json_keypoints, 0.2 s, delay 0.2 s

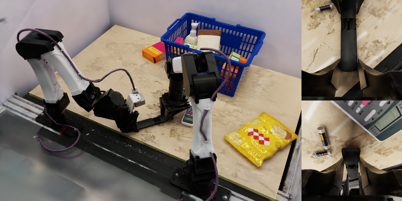R 236 -56 24, -2 1 -100, -66 -75 1, 37. L 134 27 19, 63 -52 -58, -64 -77 -1, 38. Camera -598 -443 950, 65 35 -68, 48 -88 0
{"right": {"points": [238.6, -58.0, 143.6, 254.9, -35.1, 23.4, 216.9, -77.9, 23.8]}, "left": {"points": [57.8, 89.8, 88.2, 114.9, 5.1, 18.8, 152.2, 49.7, 19.4]}}

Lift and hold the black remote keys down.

{"right": {"points": [238.3, -58.6, 152.5, 243.1, -51.5, 32.4, 230.2, -66.8, 32.7]}, "left": {"points": [57.8, 89.8, 88.2, 127.1, 19.7, 19.0, 140.0, 35.1, 19.2]}}
